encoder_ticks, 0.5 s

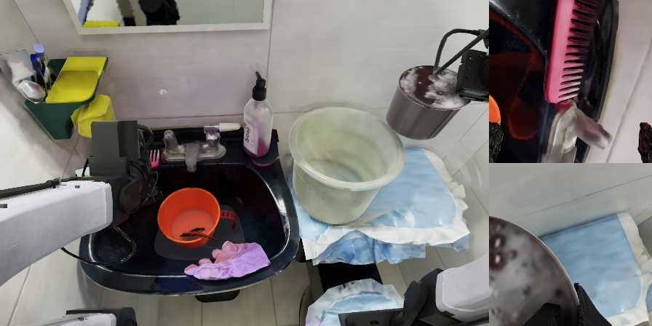R joints -29 89 82 -51 -10 -7, 360 -393 317, 53 -10 -84, -30 -95 -8, 9. L joints -3 74 26 7 -10 -104, 338 236 179, 74 12 -66, 63 19 75, 93. Camera -52 52 667, 61 -6 -79, -8 -100 1
1720,3061,2985,1464,1935,1965,9,2009,2893,2346,2123,1930,867,93

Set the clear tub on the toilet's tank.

1641,3219,3064,1525,1887,1935,0,2002,2949,2322,2149,1872,848,94
